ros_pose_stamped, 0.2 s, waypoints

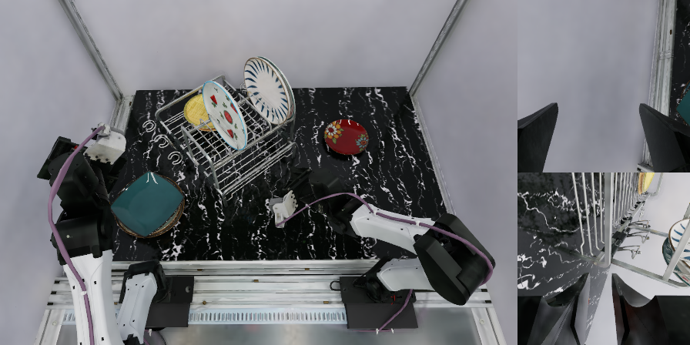R 306 -82 136, 64 60 -48, 37 31 88, 20. L 210 429 361, 84 47 -26, 14 -66 -74, 86. Camera -169 11 963, 50 1 -86, 0 -100 -1
right_pose: {position: {x: 0.3064, y: -0.0821, z: 0.1356}, orientation: {x: 0.353, y: 0.784, z: 0.471, w: 0.199}}
right_gripper: {position: 0.0197}
left_pose: {position: {x: 0.2097, y: 0.4293, z: 0.3611}, orientation: {x: -0.779, y: 0.143, z: -0.470, w: 0.388}}
left_gripper: {position: 0.0864}

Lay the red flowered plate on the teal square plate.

right_pose: {position: {x: 0.3129, y: -0.1218, z: 0.1126}, orientation: {x: 0.384, y: 0.786, z: 0.436, w: 0.211}}
right_gripper: {position: 0.0201}
left_pose: {position: {x: 0.2096, y: 0.4294, z: 0.3609}, orientation: {x: -0.780, y: 0.142, z: -0.470, w: 0.389}}
left_gripper: {position: 0.0866}
